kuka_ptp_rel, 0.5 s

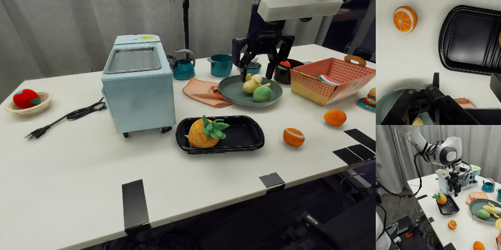R joints 9 -2 -4 -136 0 134 20, 489 46 184, -2 0 -100, 25 97 0, 68. Camera 147 387 388, 73 -30 -62, -41 -91 -3

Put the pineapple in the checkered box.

PTP_REL {A1 3.81, A2 -0.02, A3 4.45, A4 0.63, A5 0.83, A6 -0.68, A7 5.47}
GRIP(67.7)
